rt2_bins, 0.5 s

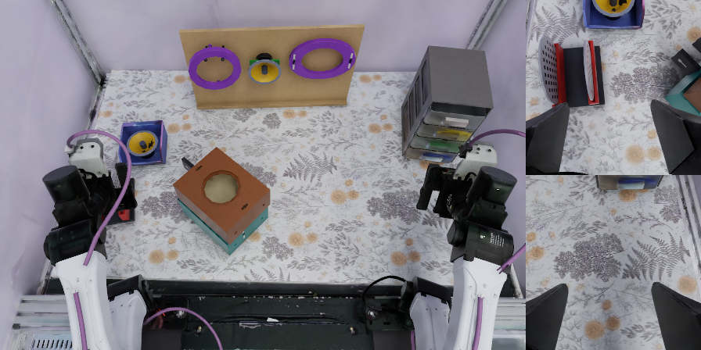R 222 -361 206, 82 -13 -56, -16 -99 -1, 80. L 230 365 206, 83 11 -54, 13 -99 0, 80. Camera -173 12 972, 50 2 -87, 1 -100 -2

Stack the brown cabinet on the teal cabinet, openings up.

0 128 129 129 129 129 128 22 128 128 128 128 128 128 24
